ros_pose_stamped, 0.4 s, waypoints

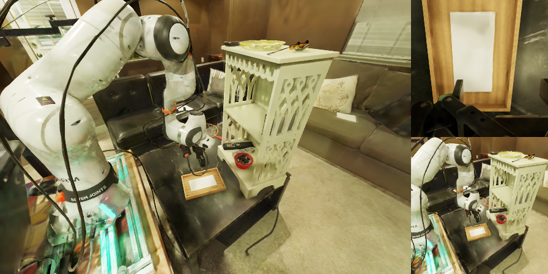R 438 177 145, 1 0 -100, 24 97 0, 85. Camera 138 -424 824, 40 71 -58, 86 -51 -3
pose: {position: {x: 0.4380, y: 0.1769, z: 0.1453}, orientation: {x: 0.122, y: 0.993, z: 0.000, w: 0.003}}
gripper: {position: 0.0846}

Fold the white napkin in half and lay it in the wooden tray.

finished: true
